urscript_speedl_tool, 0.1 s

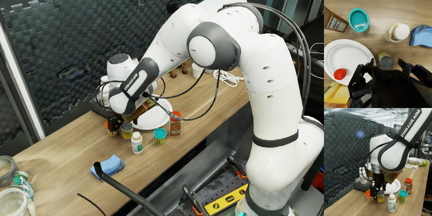R -140 954 830, 1 100 -4, -72 -2 -69, 82. Camera 995, 0 71 71, 100 0 0

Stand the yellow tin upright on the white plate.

speedl(in_tool([0.001, 0.000, 0.005, 0.00, 0.00, 0.00]), a=5)
rq_move(124)
